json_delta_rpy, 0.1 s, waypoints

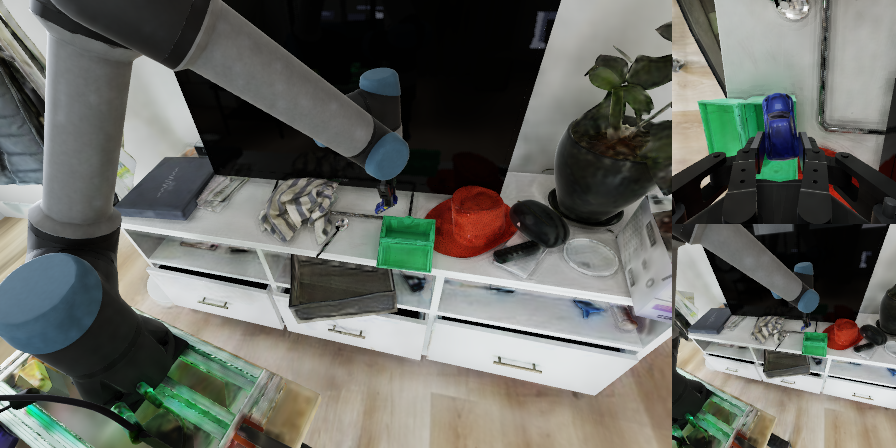R 576 -273 151, 2 -8 -100, 99 15 1, 30. Camera -35 -472 692, 61 37 -70, 43 -90 -10

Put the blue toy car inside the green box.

{"arm": {"position": {"x": -2.3, "y": -67.6, "z": -18.5}, "rotation": {"roll": -4.7, "pitch": -0.2, "yaw": 3.5}, "grip": 0.00}}
